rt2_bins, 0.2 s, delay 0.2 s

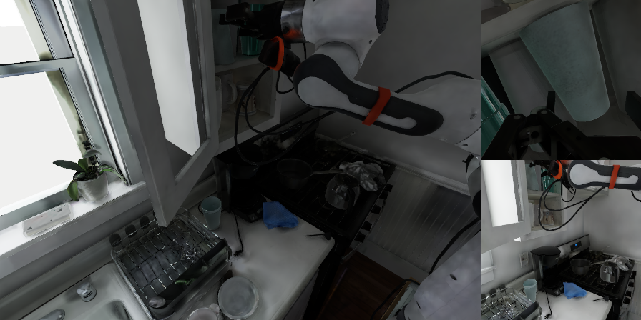R 650 234 815, 97 23 -12, -17 91 39, 72. Camera 100 621 855, 66 -50 -56, -60 -80 0

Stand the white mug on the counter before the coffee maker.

0 125 128 119 153 144 130 0
